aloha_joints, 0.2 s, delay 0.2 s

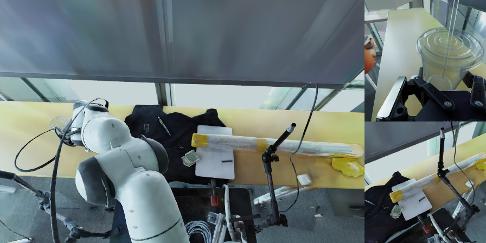R joints 23 64 26 -78 108 156 29, 562 619 148, 21 89 -41, 97 -23 -2, 75. Camera 145 13 1029, 50 3 -87, 6 -100 0
[0.408, 1.122, 0.461, -1.358, 1.890, 2.720, 0.512, 0.85]

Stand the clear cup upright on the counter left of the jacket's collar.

[0.526, 1.339, 0.431, -1.073, 1.893, 2.750, 0.522, 0.85]
